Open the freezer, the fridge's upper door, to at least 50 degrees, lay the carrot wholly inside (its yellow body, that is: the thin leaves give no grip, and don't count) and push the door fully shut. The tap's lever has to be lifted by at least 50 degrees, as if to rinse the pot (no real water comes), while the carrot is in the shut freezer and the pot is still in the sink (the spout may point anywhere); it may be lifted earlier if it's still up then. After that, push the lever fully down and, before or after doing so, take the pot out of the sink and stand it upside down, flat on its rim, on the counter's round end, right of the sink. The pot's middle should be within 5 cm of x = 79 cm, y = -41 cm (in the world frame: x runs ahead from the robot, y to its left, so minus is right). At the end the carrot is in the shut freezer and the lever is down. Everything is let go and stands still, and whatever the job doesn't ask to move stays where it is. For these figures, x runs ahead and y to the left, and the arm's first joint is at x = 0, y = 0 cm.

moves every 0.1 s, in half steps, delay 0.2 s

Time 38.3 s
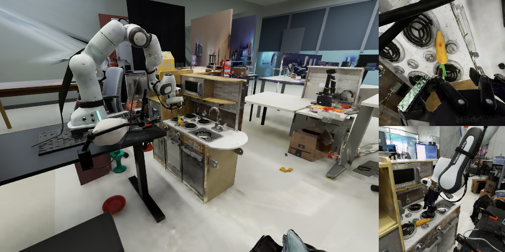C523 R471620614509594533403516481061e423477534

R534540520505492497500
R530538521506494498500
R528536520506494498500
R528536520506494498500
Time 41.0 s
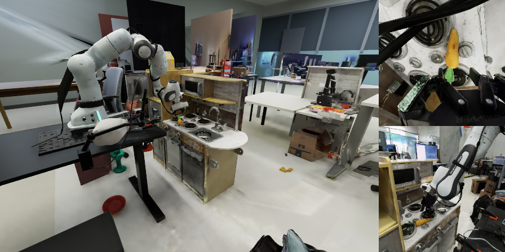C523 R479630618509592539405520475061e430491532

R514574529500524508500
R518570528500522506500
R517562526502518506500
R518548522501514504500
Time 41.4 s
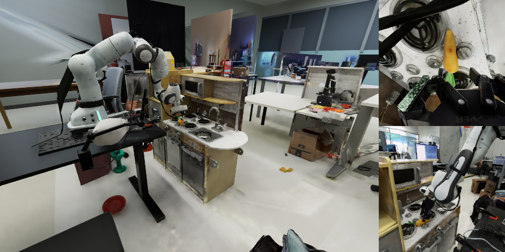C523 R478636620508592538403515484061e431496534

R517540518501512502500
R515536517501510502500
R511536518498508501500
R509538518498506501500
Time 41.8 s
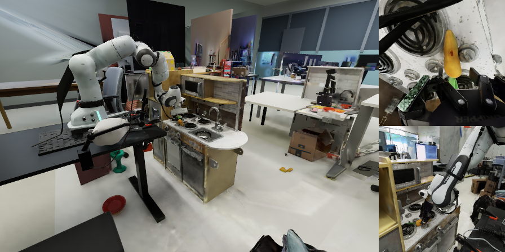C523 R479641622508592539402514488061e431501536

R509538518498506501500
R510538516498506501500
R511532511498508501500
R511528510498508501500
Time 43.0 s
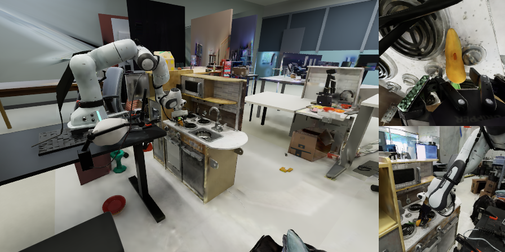C523 R480647624508592538401513490061e431507539

R504496499
R501496498
R501496498
hold
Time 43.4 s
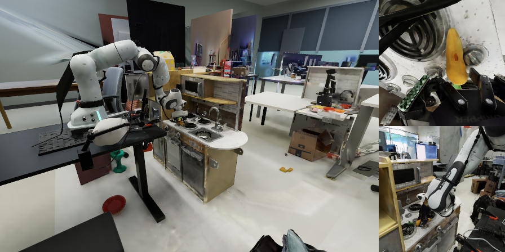C523 R481648625509592538401513491061e431508539

hold
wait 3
R497498497
R495498497
R495500497
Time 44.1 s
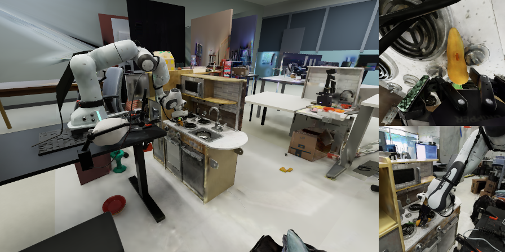C523 R481647625509592538401514491061e431508539

R495500497
R496500499
R496498499
R498498501500500500460
R498498501500500500460
R498496501500500500460
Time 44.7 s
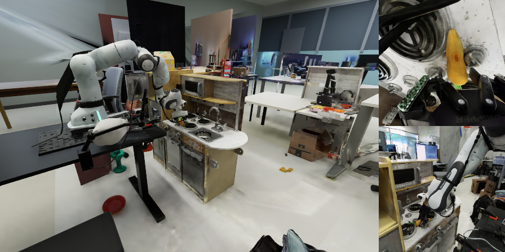C523 R481648625509592538401513491061e431508539

R500496500498500501460
R498498501498500501463
R498498501498500501467
R498498501498500501467
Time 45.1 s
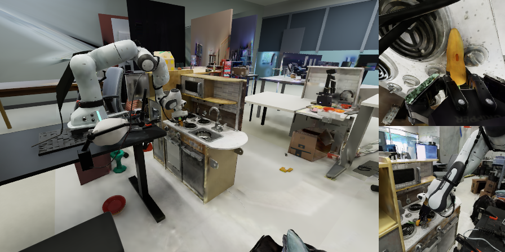C523 R481648625509592538401514491033e431508539

R498498501498500501467
hold
hold
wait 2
R501478496
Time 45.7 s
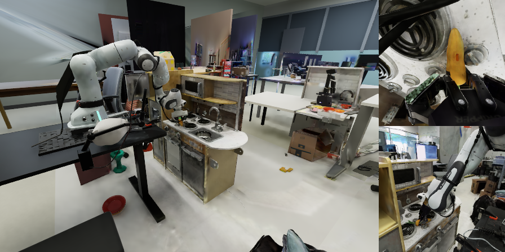C523 R481647625509592538401514491033e431507539

R501454496
R494414493
R483382492
R448376485498500499490
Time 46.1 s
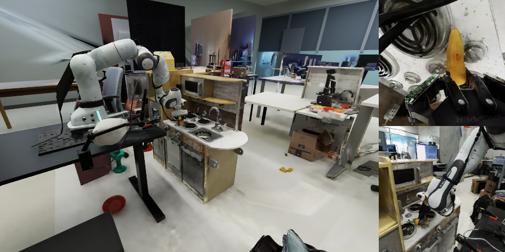C523 R481644626510592539401514492033e430504539

R413380477499502496490
R381392473500502494490
R366400469500504492490
R361404466501504489490
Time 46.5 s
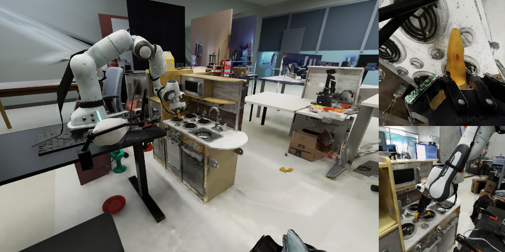C523 R476628626512592538402516492033e426489539

R363402466501504487490
R366398469501504487490
R369398473501504487490
R381408490503502487490
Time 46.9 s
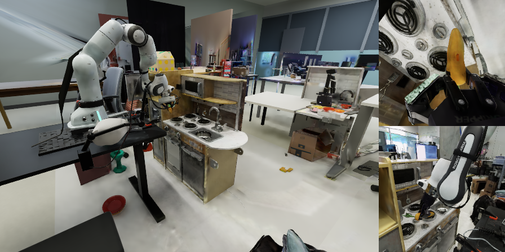C523 R457616623516591538402520494033e413472544

R396420505503502489490
R419438513504500491490
R435452536507498488490
R446460554511494487490
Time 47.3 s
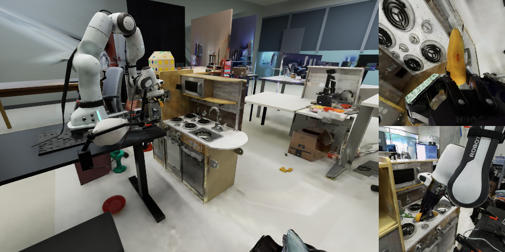C523 R439603622522590538403525497033e396459549

R452470562510492485490
R453478574511490487490
R458482584510490485490
R462484593510490485490
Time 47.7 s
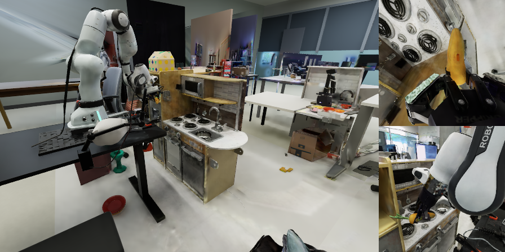C523 R430597628526587542405530497033e385455552

R479490578509490485490
R481494586509488485490
R485500591508488483490
R481502602509488481490
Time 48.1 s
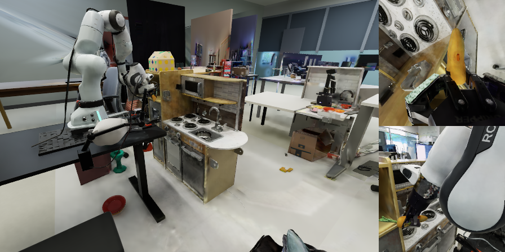C523 R423593637529584546406534497033e377455556

R486508588508488483490
R493512597508488481490
R506516602509488479490
R514516600509490479490
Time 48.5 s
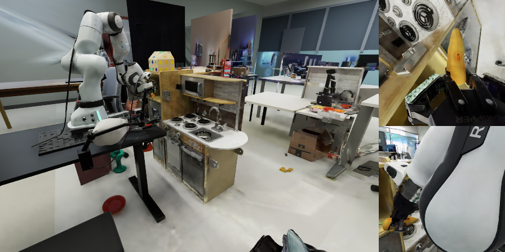C523 R419590646531581550407538497033e372457560

R530522604510490475490
R543528607509492473490
R546530595507492473490
R549532591508492475490
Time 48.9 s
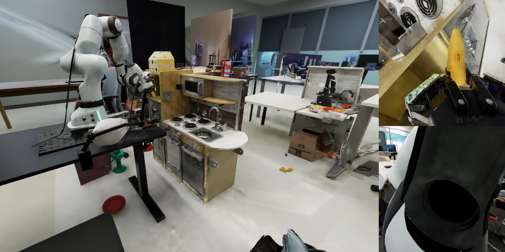C523 R419589658536576554410544497033e368462566

R545534583508492475490
R543532576506492478490e482588557
R537532569505492478490e481582553
R529530563506492482490
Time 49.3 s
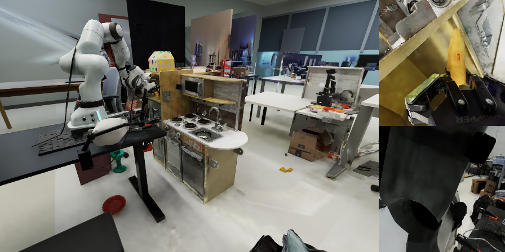C523 R425590667542571557414552498032e366470572

R514530552505492486490
R512532544505494488490
R510532539504494491490
R510534539504496491490
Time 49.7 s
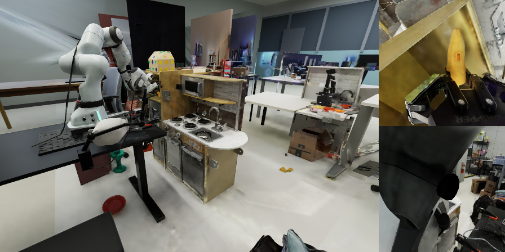C523 R429591672546567558418557499032e363475576

R510536537506496490490
R512536536506496490490
R509538533506496492490
R508534529504496493490
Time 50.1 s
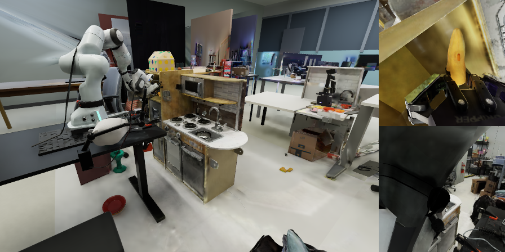C523 R431592675547566559419559499032e363478578

R505530526502496493490e493546520
R504526522503496495490e492542519
R501524520503496495490
R497526521501494496490
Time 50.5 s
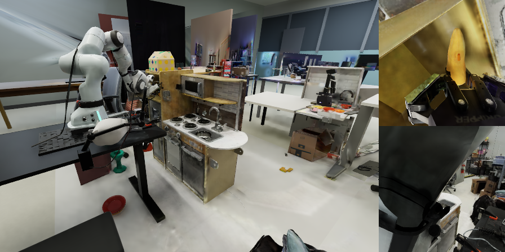C523 R432593676548564559420560500032e363481579

R495528520501492496490
R498526517499494496490
R501520512
R504510507
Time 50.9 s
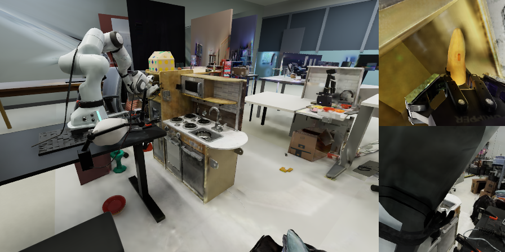C523 R431595677548564560420560500032e361483580

R503500505
R501496502
R500494500
R499496496
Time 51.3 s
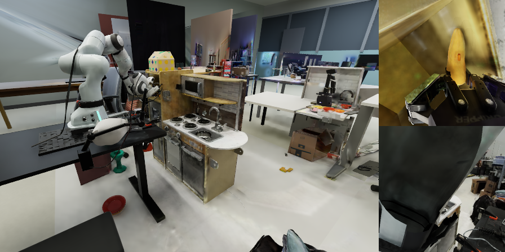C523 R432597679548563561421561499032e361487581

R499496496
R498498494
R498498494
R498498494
R498498494
R498498494
R498498494500500500526
R498498494500500500526
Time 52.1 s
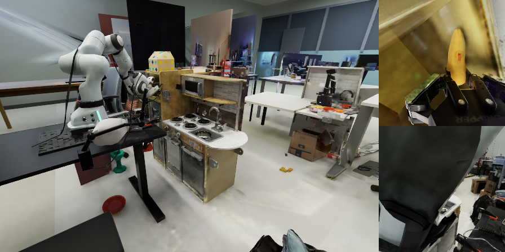C523 R432597679548563561421562499032e361487581

R498498494500500500526
R498498494500500500518
R497498497500500500509
hold
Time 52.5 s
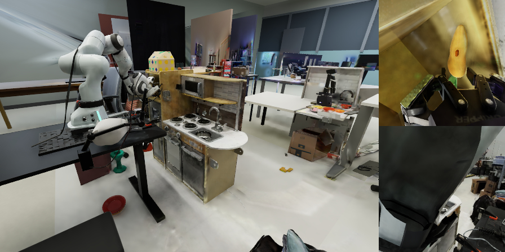C523 R432597679548563561421562499054e361486581

hold
hold
hold
hold
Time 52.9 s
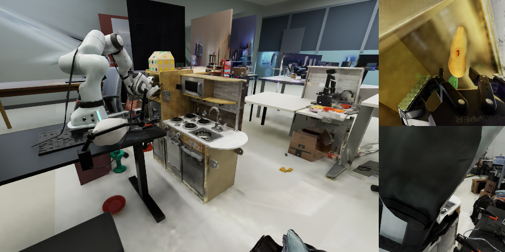C523 R432596679548563561421562499059e361485581

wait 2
R484488477498502507500
R469474454495504514500
R466470449494504516500
R456460437493506520500
R454458429490508525500
R453462425489508528500
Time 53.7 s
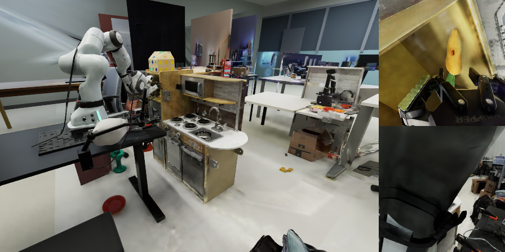C523 R429594675547565560419559500059e361480579

R464474441489506521500
R469478446491506521500
R475484451491506519500
R478488454491506519500
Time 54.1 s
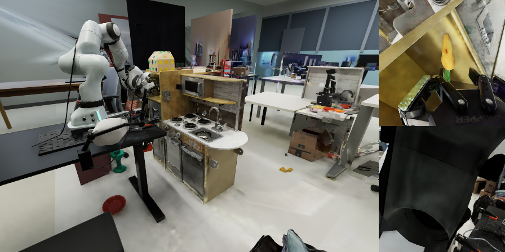C523 R423588667543570557414551501059e361469572

R480488462492504519500
R483488467494504516500
R488490472493504514500
R491492475493504514500
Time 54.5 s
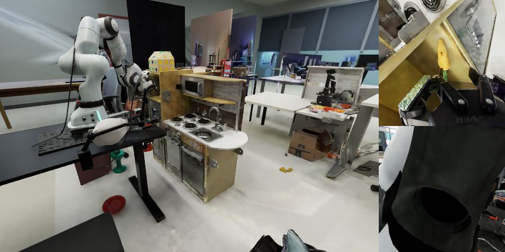C523 R419586661539574555411546501059e361463567

R492494479495504512500
R493494481495504512500
R493496481495504512500
R496498486494504510500
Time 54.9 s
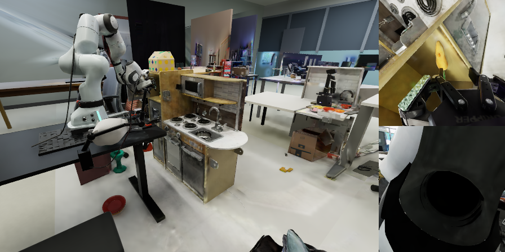C523 R417584658537576554409542502059e362459564

R500500492496502507500
R503502495496502507500
R503504497495502505500
R503504497495502505500
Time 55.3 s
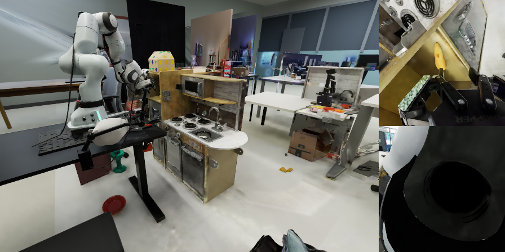C523 R416583656535577553409540502059e362457562

R504504499497502505500
R506502500
R507500502
R503500503
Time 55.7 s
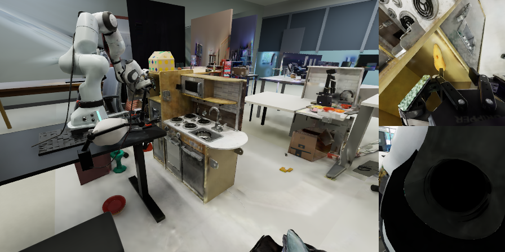C523 R416583656534578552408539502059e362457562

R501500504
R498500507
R499502504
R501502504
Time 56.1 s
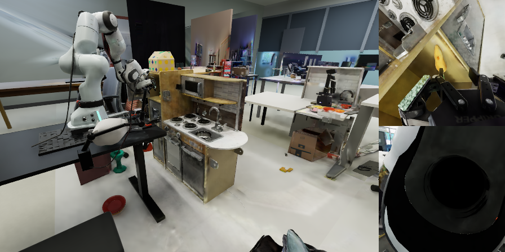C523 R416583655534579551408538502059e363456561

R503502503
R503502503
R503502503
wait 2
R476470481489496511460
R451436463479490524460
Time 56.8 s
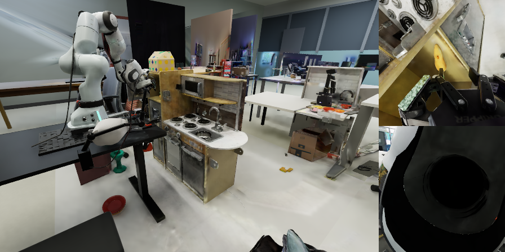C523 R416583656534579552408538503059e363456560

R428398449473486532460
R415366438470482537460
R434392439478484526465
R424400439481488522476
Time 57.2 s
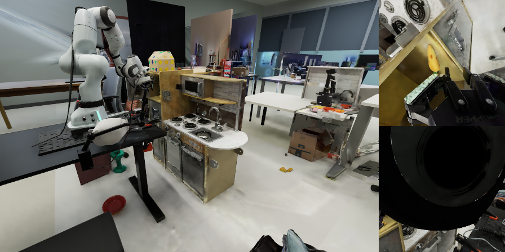C523 R410578655523587544404527497030e363450553

R413412444482492519486
R394410458482498517500
R381400472483504515500
R376394485485506514500
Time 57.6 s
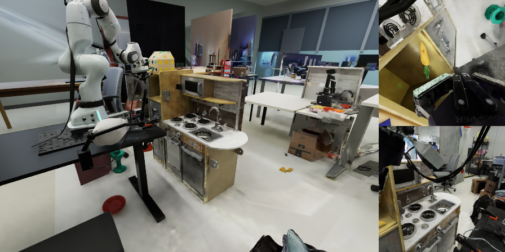C523 R401561650510593536402515489000e362440536

R379392497485508512500
R391412512487508512500
R401434524488508509500
R413456531489508507500
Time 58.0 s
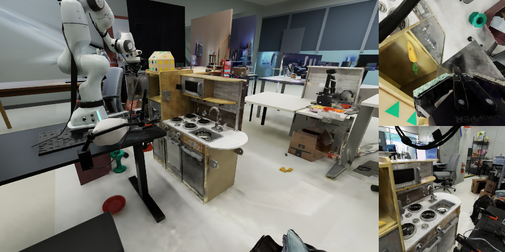C523 R384546648505596528401508490000e361436524

R419478546491508504500
R420494558493508504500
R419504571492508502500
R439512560494506502500
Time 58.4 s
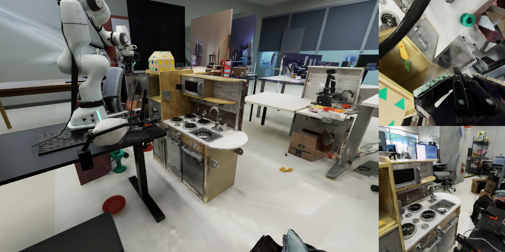C523 R371537652502597524400504493000e360436524

R444538556495504503500
R451562550495504503500
R459560540495504505500
R476572525
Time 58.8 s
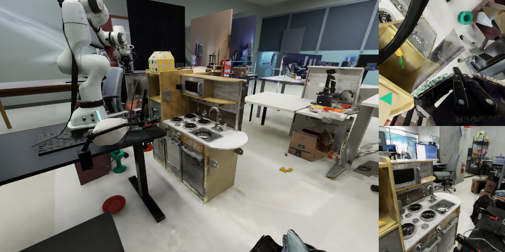C523 R364538659503597522400504496000e357438531

R492578510
R503574503505502503500
R526556483509500502500
R545536465511500501500
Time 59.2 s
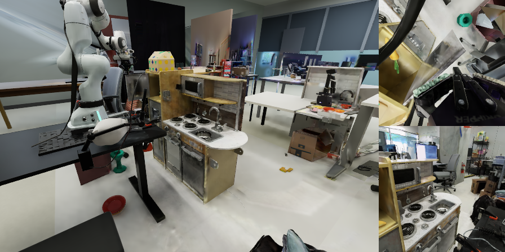C523 R362547661503598519400504497000e355440537

R561518449511498501500
R549506452509498502500
R555500448510496499500
R559500449514496498500
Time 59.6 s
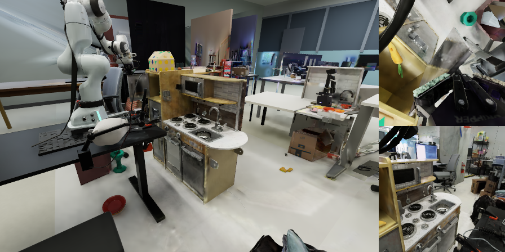C523 R370553658505598521400505499000e356440537

R571502446515496496500
R554504455513496494500
R560504459513496494500
R564504467513496493500
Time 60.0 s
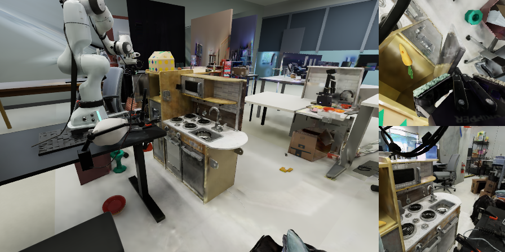C523 R380552653506596526400506500000e359438532

R577504469514496492500
R561502473511496493500
R565502481511496493500
R570500490512496491500
